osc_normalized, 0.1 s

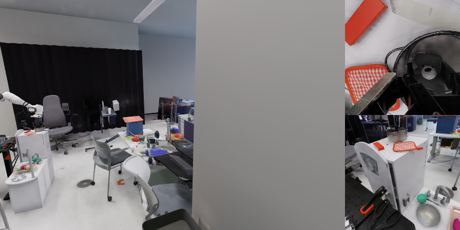R 612 37 39, -19 -10 -98, 85 48 -21, 42. Camera 1527 -2984 790, 36 91 -22, 93 -36 0

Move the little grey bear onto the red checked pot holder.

[0.000, 0.000, -0.002, 0.000, 0.000, 0.000, 0.04]
